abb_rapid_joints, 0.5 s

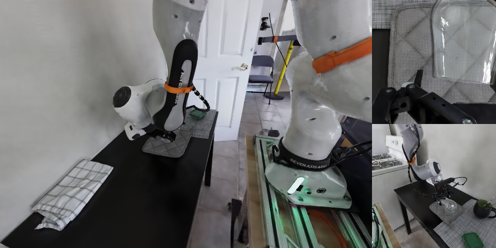R joints 20 28 -20 -129 -44 145 -47, 504 -90 35, -3 -54 -84, -100 5 0, 84. Camera 212 417 479, 28 -80 -54, -95 -30 -4
MoveAbsJ [20.0,28.3,-20.0,-129.3,-44.2,145.1,-46.5], vmax, fine, tool0;
g_MoveTo 83.6;

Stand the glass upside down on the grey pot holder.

MoveAbsJ [-15.1,18.4,3.3,-136.7,0.8,155.0,-101.0], vmax, fine, tool0;
